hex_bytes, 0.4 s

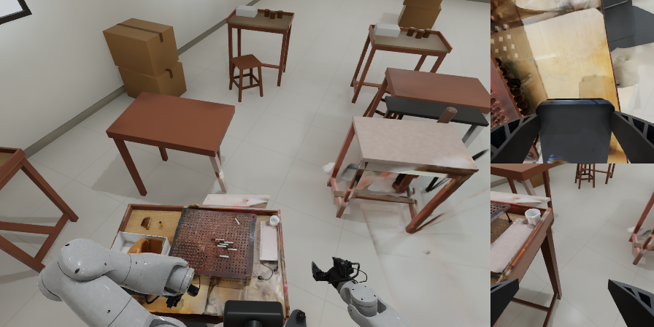R 343 1047 409, -20 58 79, 97 3 22, 89. L -249 1107 317, -15 98 11, -30 6 -95, 74. Camera 1205, 1 74 68, 100 -2 0

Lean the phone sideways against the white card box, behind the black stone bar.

8008008008008008000216E982E85589C7F075FA1D
